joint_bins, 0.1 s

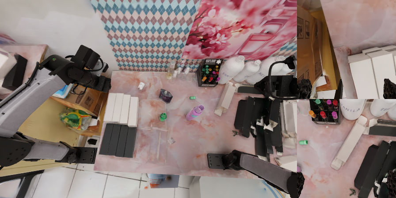R joints -12 77 100 -84 -6 -13, 281 -439 306, 48 0 -88, 4 -100 1, 94. L joints -26 95 89 -67 -3 -11, 334 252 174, 28 -7 -96, -25 -97 0, 77. Camera 50 -2 712, 37 3 -93, 4 -100 -2

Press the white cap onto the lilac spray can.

128 128 128 128 128 128 255 123 137 134 128 128 126 192
